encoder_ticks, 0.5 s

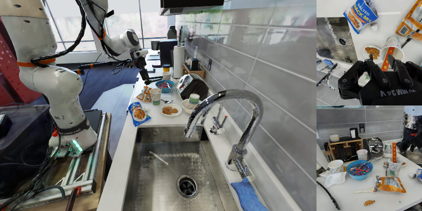R joints 54 6 -6 -131 -32 124 82, 391 290 356, 22 -40 -89, 30 90 -33, 46. Camera 301 -528 715, 15 82 -55, 98 -21 -4
2657,2115,1975,553,1682,3458,2987,46

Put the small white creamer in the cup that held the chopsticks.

2511,2200,1973,493,2074,3596,2393,46
